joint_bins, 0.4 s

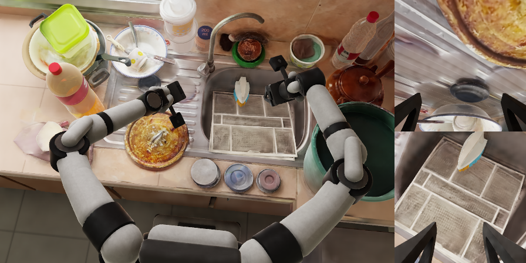R joints -77 43 -70 -73 77 57 -20, 518 -222 173, 23 29 -93, 45 -88 -16, 49. L joints -72 37 -86 -86 -36 1 -54, 521 146 72, 36 14 -92, -54 84 -8, 85. Camera 3 -10 1225, 33 2 -94, 8 -100 0

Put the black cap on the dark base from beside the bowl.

128 128 128 128 128 128 128 142 150 104 150 204 85 86 162 255
